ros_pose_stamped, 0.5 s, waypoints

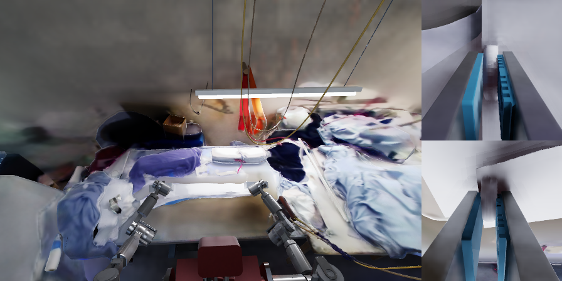R 642 -304 38, 47 -1 -88, 3 100 0, 8. L 630 329 40, 39 3 -92, 10 -100 0, 8. Camera -69 24 1249, 70 -3 -71, -4 -100 0
right_pose: {position: {x: 0.6419, y: -0.3040, z: 0.0377}, orientation: {x: 0.013, y: 0.969, z: -0.003, w: 0.245}}
right_gripper: {position: 0.0084}
left_pose: {position: {x: 0.6297, y: 0.3287, z: 0.0397}, orientation: {x: -0.979, y: -0.048, z: -0.198, w: 0.007}}
left_gripper: {position: 0.0084}

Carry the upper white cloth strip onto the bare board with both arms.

right_pose: {position: {x: 0.5510, y: -0.3306, z: 0.0658}, orientation: {x: 0.008, y: 0.970, z: -0.003, w: 0.243}}
right_gripper: {position: 0.0000}
left_pose: {position: {x: 0.5348, y: 0.3050, z: 0.0649}, orientation: {x: -0.983, y: -0.050, z: -0.175, w: 0.003}}
left_gripper: {position: 0.0000}
